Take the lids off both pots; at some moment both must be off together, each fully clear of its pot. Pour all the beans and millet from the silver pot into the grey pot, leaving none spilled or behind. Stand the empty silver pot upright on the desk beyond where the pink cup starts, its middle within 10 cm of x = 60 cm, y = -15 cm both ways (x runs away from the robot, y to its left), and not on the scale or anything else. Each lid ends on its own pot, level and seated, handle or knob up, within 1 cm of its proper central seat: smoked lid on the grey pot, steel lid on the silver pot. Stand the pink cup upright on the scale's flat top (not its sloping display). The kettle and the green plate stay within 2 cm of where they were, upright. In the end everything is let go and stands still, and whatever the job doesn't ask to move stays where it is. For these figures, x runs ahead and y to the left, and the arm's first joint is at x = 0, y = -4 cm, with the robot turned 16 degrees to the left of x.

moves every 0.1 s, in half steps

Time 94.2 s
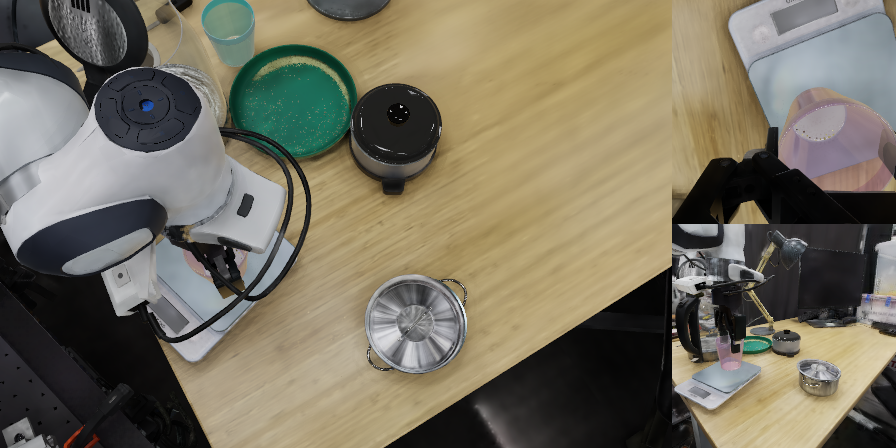C570 R463689308497600500456499590074e391545263

R486510531505500495490
R490512523505500495490
R496510518505500495490
R502514514505500495490
R506516513505500495490
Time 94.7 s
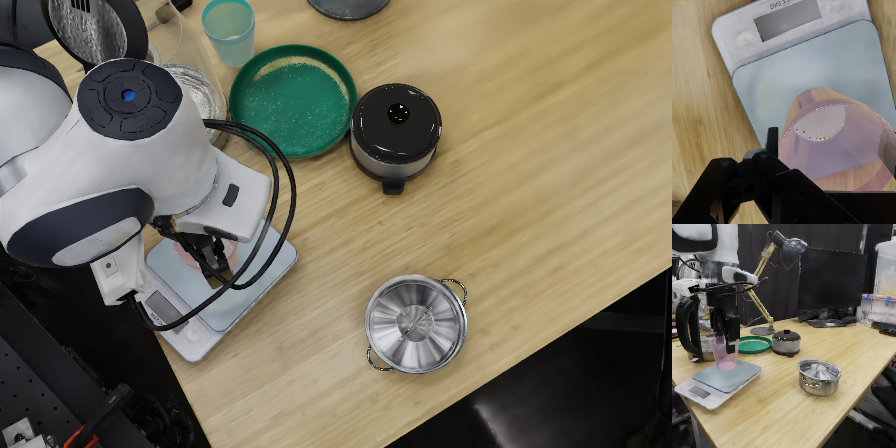C570 R460691310498600500456499590074e391545263

R507520512503502495490
R507522512
R509524512
R509518512
R509514512
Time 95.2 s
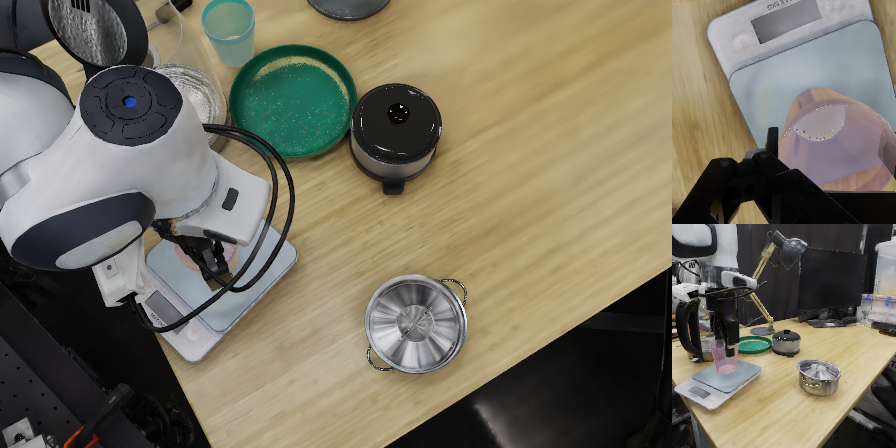C570 R460693310498600500457499590074e392546264

R511510511503500495515
R511506511505498495515
R511506511505498495515
R509506512503498497509
R506506509
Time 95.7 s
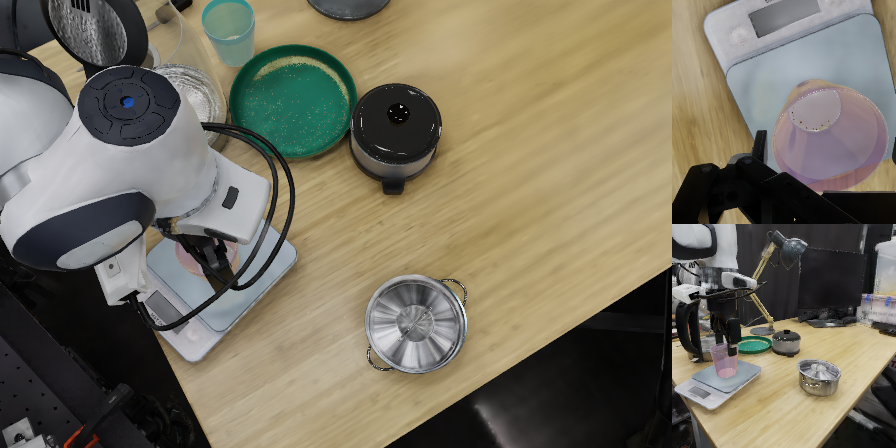C570 R461693311500600501456499590089e393546265

R505506505
R505504503
R504500501
R504498499
R504498499
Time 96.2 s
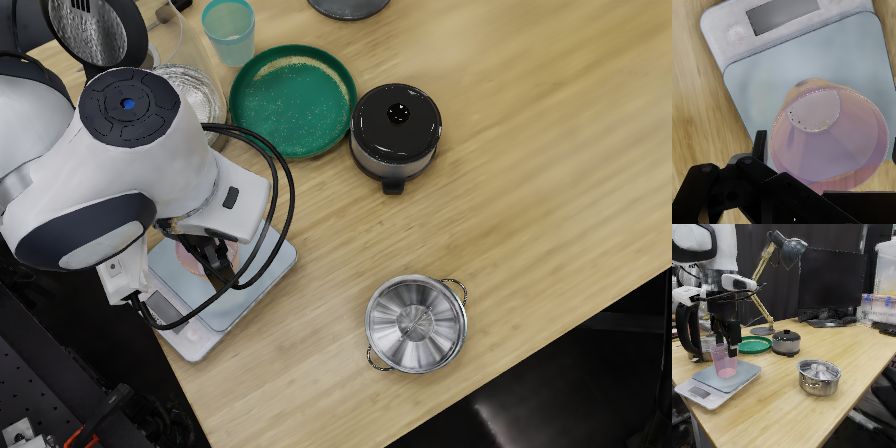C570 R461694311500600501456499590089e394546265

R504498501
R502498501
hold
hold
hold
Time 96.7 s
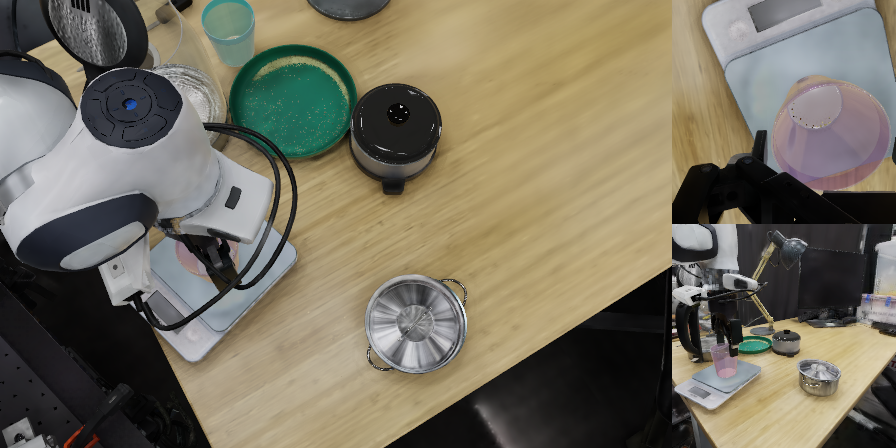C570 R462694311500600501456499590089e394546265

hold
R498482501
R498462501
R498438499
R495416495
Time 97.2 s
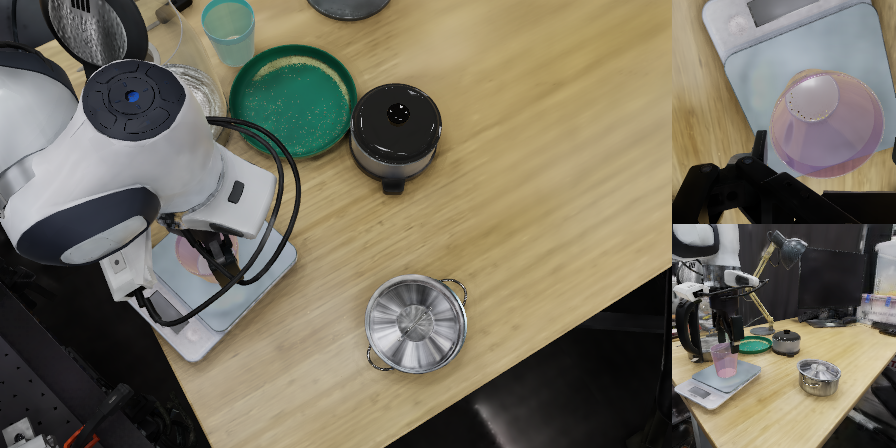C570 R463691312500600502456499590089e392546264

R492402494
R490396492
R487406489
R487420489
R486446487
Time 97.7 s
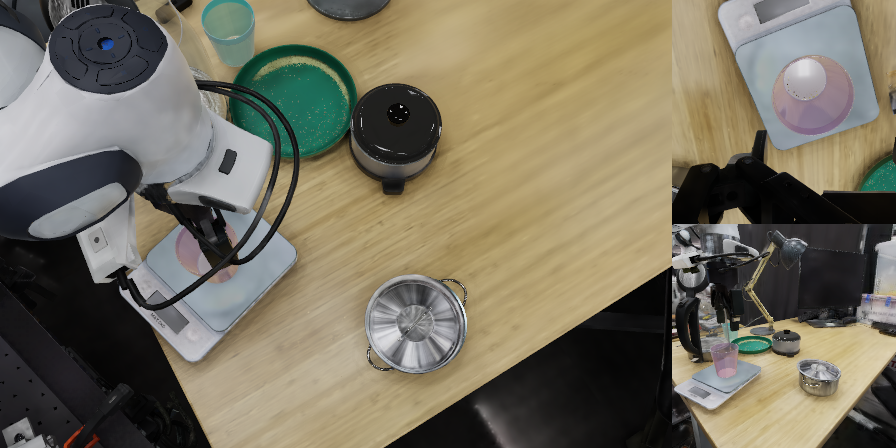C570 R463676313501600502455498589089e382543258

R486468487
R489484489
R489492489
R489494489
R489494489
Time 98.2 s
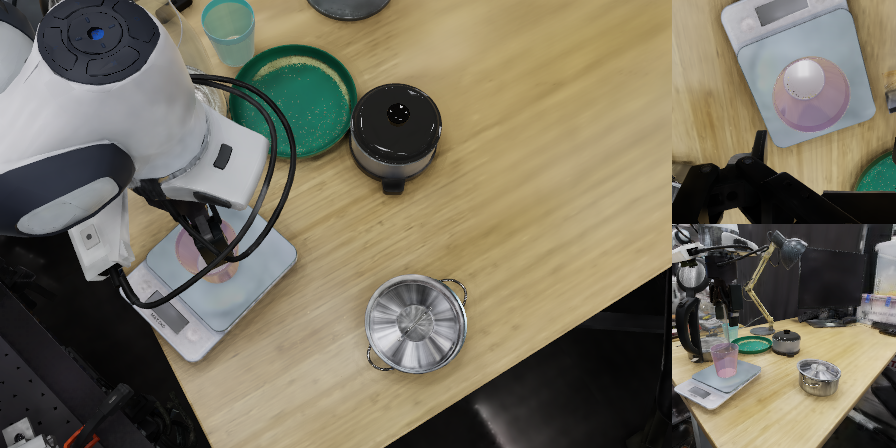C570 R462674313500600502455499589089e380543256

R491492490
R494492493
R497494495
R497498497
hold
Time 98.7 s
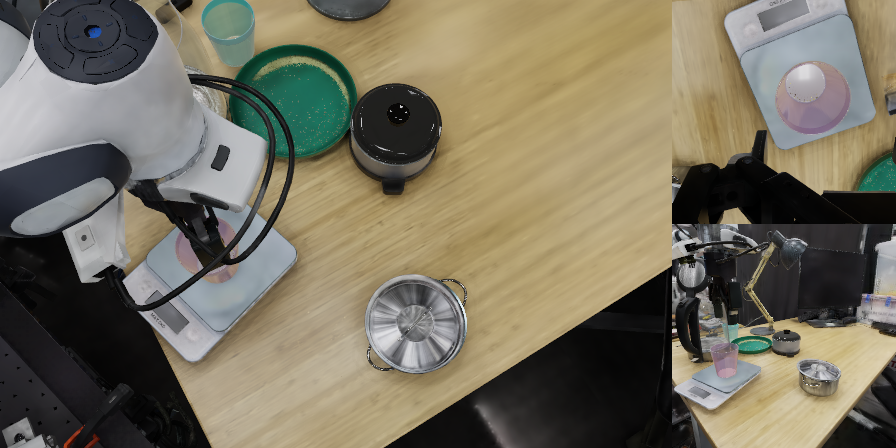C570 R462672312500600501456499590089e379543256

R496504499
R498504499
hold
hold
hold
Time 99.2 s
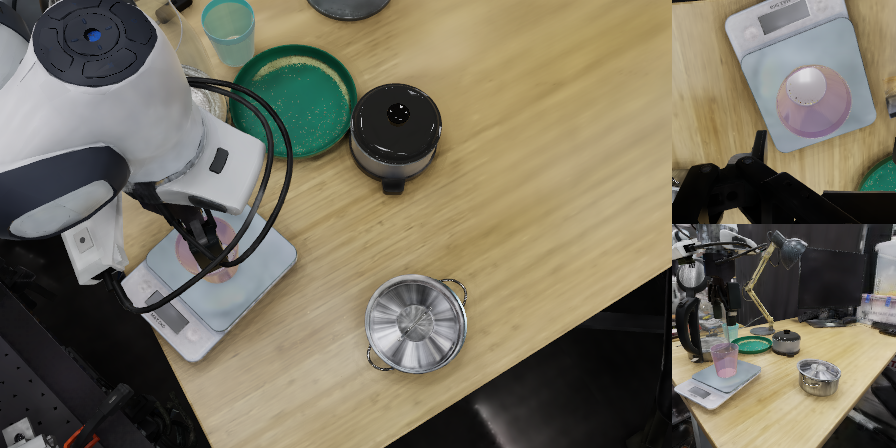C570 R461673311499600501456499590089e379543256

hold
hold
hold
hold
hold
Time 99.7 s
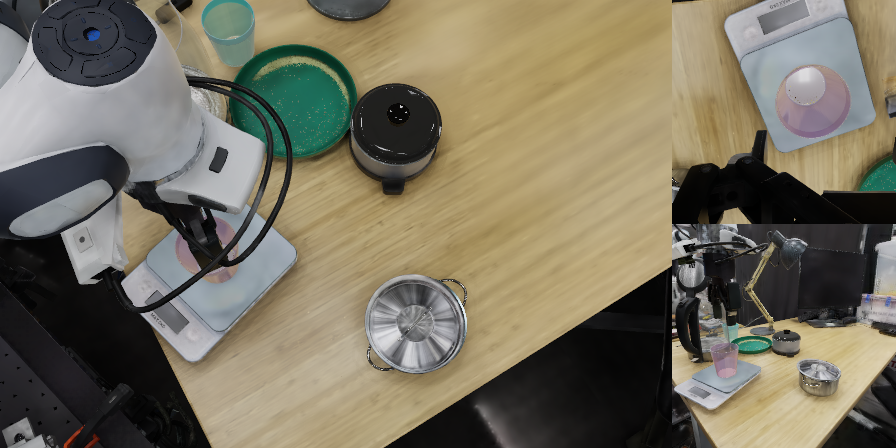C570 R461673311499600501456499590089e379543255

hold
hold
hold
hold
hold
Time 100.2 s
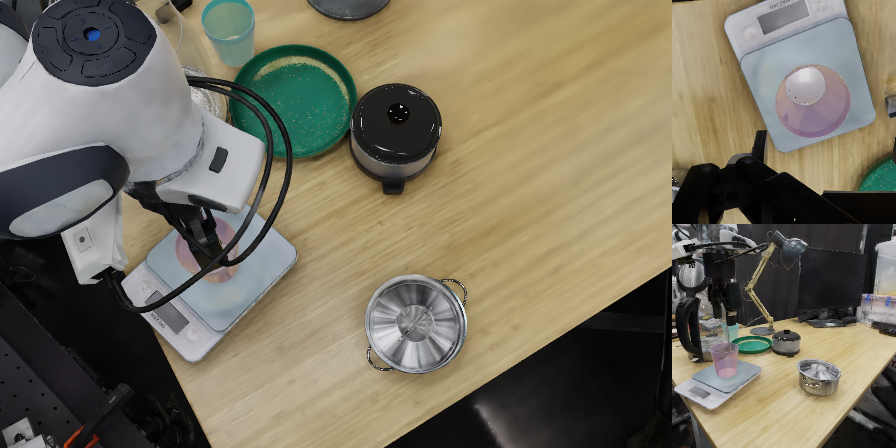C570 R461673311499600501456499590089e379543255

done
